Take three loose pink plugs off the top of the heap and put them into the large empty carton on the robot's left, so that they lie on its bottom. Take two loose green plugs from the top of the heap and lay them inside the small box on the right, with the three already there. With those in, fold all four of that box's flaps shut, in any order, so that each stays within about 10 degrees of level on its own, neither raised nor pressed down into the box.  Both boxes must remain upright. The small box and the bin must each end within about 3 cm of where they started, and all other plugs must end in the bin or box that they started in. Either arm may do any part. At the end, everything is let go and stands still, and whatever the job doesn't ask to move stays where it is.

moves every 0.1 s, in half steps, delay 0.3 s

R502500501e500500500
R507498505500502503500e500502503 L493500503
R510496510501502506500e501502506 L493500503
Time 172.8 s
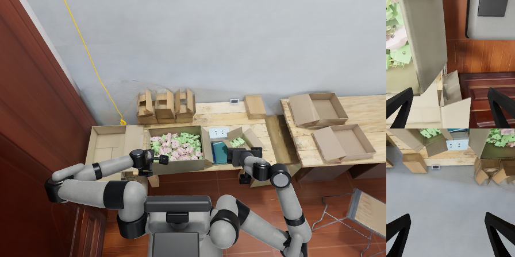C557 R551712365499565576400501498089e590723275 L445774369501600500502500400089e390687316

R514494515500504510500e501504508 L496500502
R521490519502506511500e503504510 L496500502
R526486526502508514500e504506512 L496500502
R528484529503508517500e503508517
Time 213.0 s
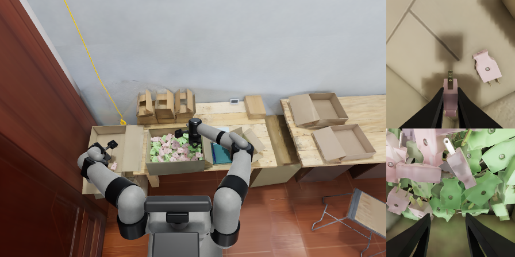C557 R504788411501598482499518598041e549700355 L371815398491598515575517436016e409702339

R497506500 L504510501
L504502501
L500498503
L500498503
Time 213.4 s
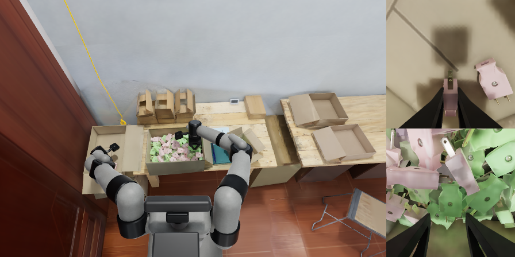C557 R504791410501598482499518598041e548702355 L371822398491598515575517436016e412710341

L500498503
L502498504
L500498503
hold
R500506500 L500498503500500500514
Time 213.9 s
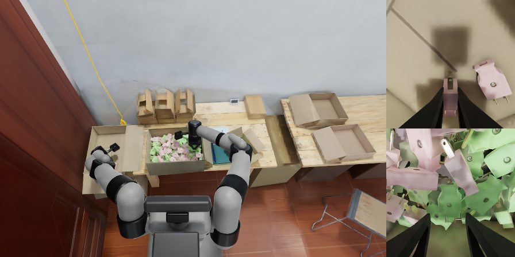C557 R504791411501598483498517598041e548702355 L371822398491598515575517436016e412710341

R497510500 L499498502499500502510
R497516498 L500500500500500500508
R496520495
R498520496 L500480497
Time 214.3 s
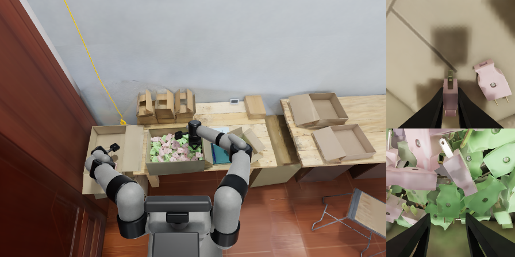C557 R504792411502599483498517599041e548702355 L371822399491598515575517435021e412710341

R500518497 L502464497
R496514495 L498430499
R496514495 L488408496
R496512495500498503467 L488382496
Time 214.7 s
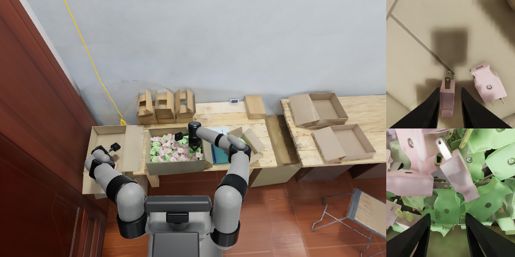C557 R504795411502599483499517599040e547704355 L374820399494599515574515434025e411705340

R496512495500500503467 L490366498
R497512490499500502479 L490388498
R499510492499500502480 L490418500
R499492494497500500480 L495464494
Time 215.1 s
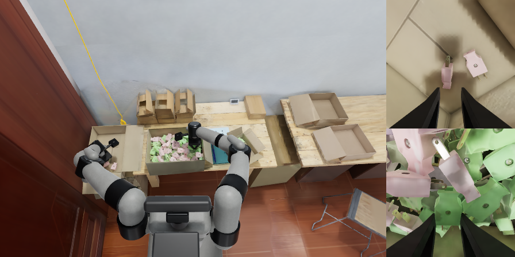C557 R504795411502599484498516599028e547704355 L374800397493599515574515434025e406691335

R497474498497500500480 L499492492
R497446500502500501490 L499500492
R498424506506502502490 L499502492
R505396511512502501490 L497502493
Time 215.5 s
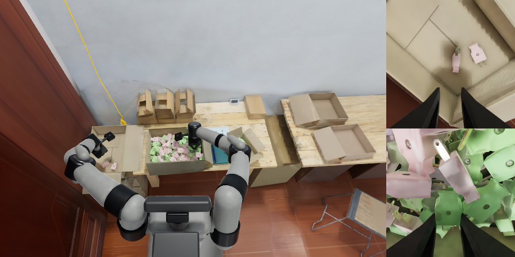C557 R503795411502599484497517599028e548703355 L373789398491598517574518435025e404681331

R508382510514502500490 L496500495
R506398509513502499490 L496500495
R507426507510502500490 L498500496
R504464501
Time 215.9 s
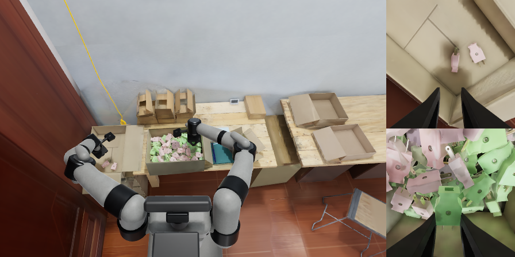C557 R502778411501599490496510599028e552695354 L373790398491598516574517435025e404681331

R503484500
R502490501
R500490500
R499492502
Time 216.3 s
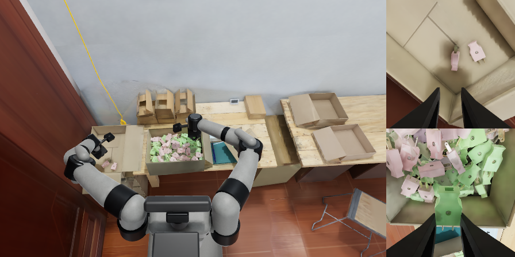C557 R503770412501600494496506600028e554689352 L373790397491598516574517435025e404681331

R499494502
hold
hold
hold
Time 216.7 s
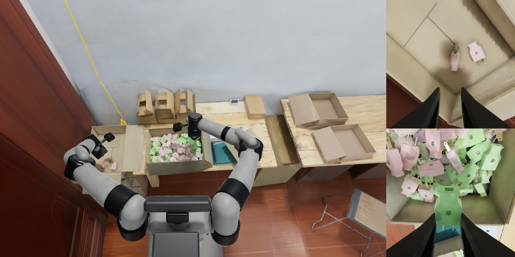C557 R503769412501600494497506600028e555688352 L373790397491598516574517435025e404681331

R527500497500512500490 L526490498498510499526
R552500495503522500490 L553482498498520496526
R595502493505536496490 L592464501499536492516
R618502492505546496490 L615452503498546489500
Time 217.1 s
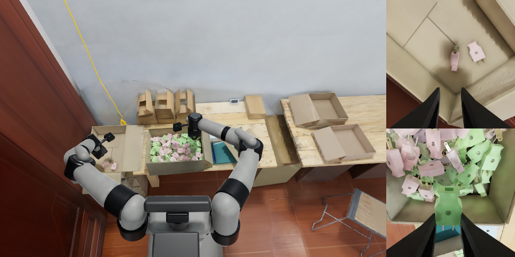C557 R504768411500600493499507600028e557688351 L374790396492598515573516434035e404679330

R636506488505554496490 L630446503499552487500
R641510487505556496490 L632444507499552487500
R642510482505556496490 L635448502496554488500e504468481
R640512481505554496490 L635450502496554488500e503476485
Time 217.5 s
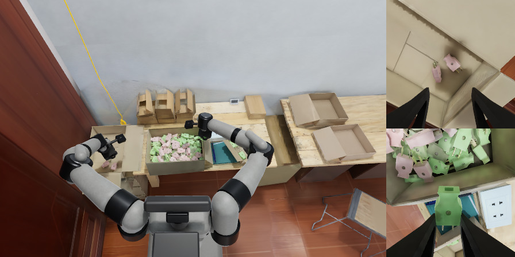C557 R525766411501600498529502596028e566687345 L396782395503599513553510416050e405672327

R640512481505554496490 L642460499496554485500
R641514479503556495490 L636472495496554488500
R633514478502552497490 L643484498496556488500
R625514478502548497490 L656494497496560485500
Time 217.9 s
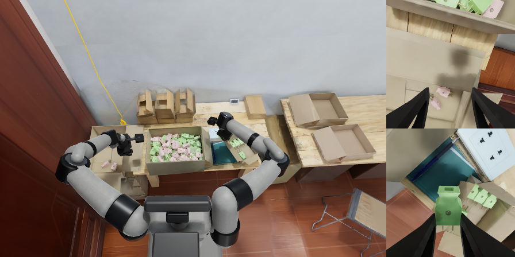C557 R552766409502600502563497578028e577689337 L422773394516599506520503402050e408666325

R597516480501538496490 L648498498496556485500
R573516483498528496490e509498487 L638506491495554487500e524528546
R532516489498512499490e500490497 L605512490494542491500e517530539
R513506499 L574512488496528492500
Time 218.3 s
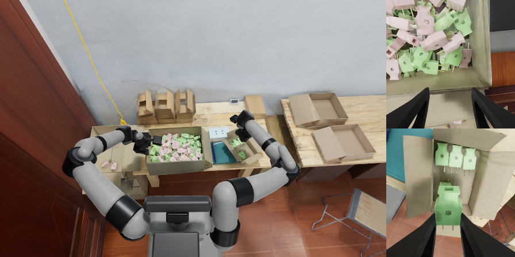C557 R572765407504600505583494556028e584691332 L446771394524597498487501401050e412665329

R500498507 L533510491497514498500
R499500504 L514506498498506499500
R499504502 L504502501
R500506500 L504502501
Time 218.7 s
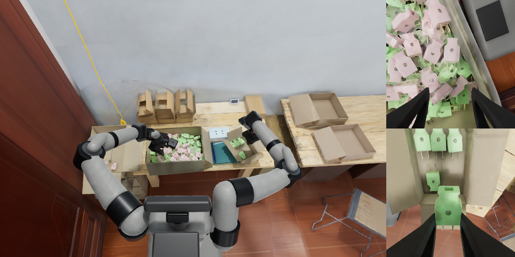C557 R579767405506600503588494548028e585691330 L466772392528595488462499407050e416669336

R500504500 L504502501
L504502501
hold
hold
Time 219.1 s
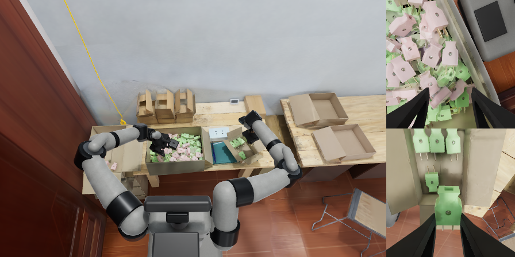C557 R579767405506600504588493548028e585691330 L466772392528595488462499408050e416669336

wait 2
R502524501 L504516498500500500492
R502548501 L508532496500500500492
R503582500 L513546492500500500495
R503600500 L515550493
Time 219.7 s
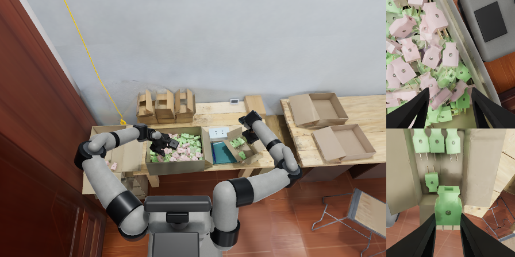C557 R580768406506600505587492548028e585693331 L466773392528595488461499408047e416670337

R502600501 L511546495
R502592501e482542519 L506542495
R502568504e483528517 L505530496
R502550501 L504522498
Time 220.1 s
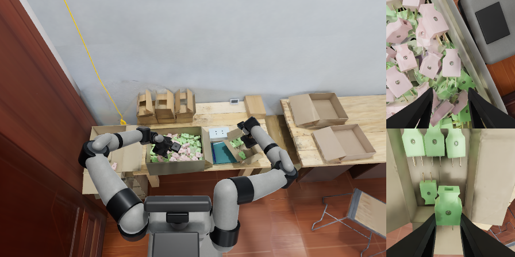C557 R580785405506600503587493548027e584700332 L469781391529595487460500408042e417674340

R500532507 L501514498
R501530506 L497508500
R503520500 L496504499
R502506501 L496504499
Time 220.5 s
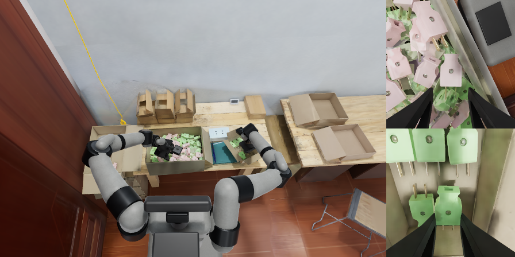C557 R580796406505600504587494548027e581705335 L470785390529595487460500408042e418677341

R501498506 L497504500
R501498506 L497502500
R501498506
R502498504
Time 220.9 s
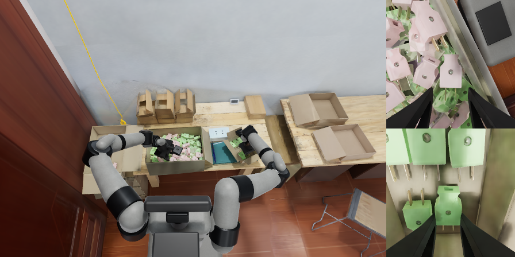C557 R581799405506600503587494548027e581707335 L470785390529595487461500408042e418677342

hold
hold
hold
R500500500500500500514 L500504500
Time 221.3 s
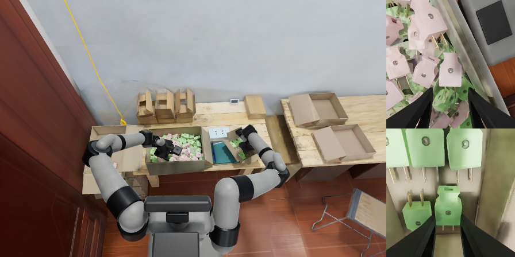C557 R581798406506600503588494548027e581707335 L470785390528595488461500408042e418677342

R500500500500500500510 L501508498
R500500500500500500509 L504514498
L505520496
R500484500 L503522495
R498470499 L505520496
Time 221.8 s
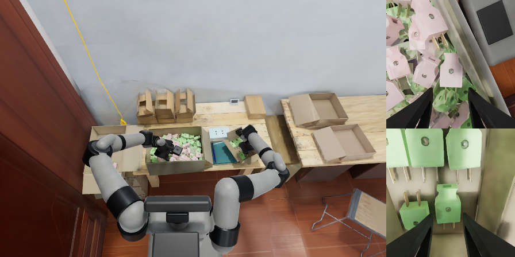C557 R581798406506600503588493548036e581707335 L470786390529595488461500408042e418678342

R496446499 L502512497
R497426500 L501508498
R500414500 L500504497498500499466
R498414496 L500504497498500499466
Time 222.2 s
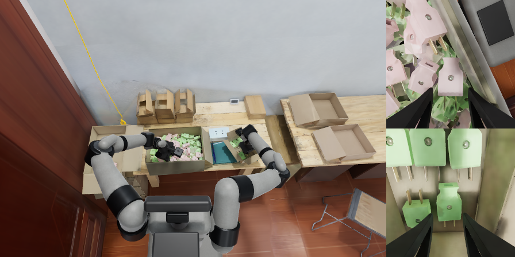C557 R580795406505600503587494548036e582704334 L471789390528595488461500408042e419680343

R467436491511500505522 L500502500498500499479
R438458491525498513522 L498502499498500499481
R414482476535496517514 L503496500500500500481
R409498456535498517500e536480435 L507490497499500502481
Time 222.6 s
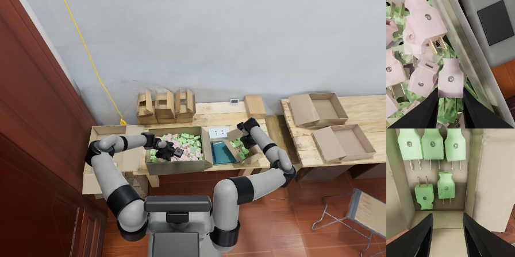C557 R577779407504600508587492548043e585698330 L471789390529595488461500408027e419680343

R429506455524498512500e522478454 L501472498
R455504463515500506500 L491458506
R484498489509500501500 L497464505
R491504484 L497482505
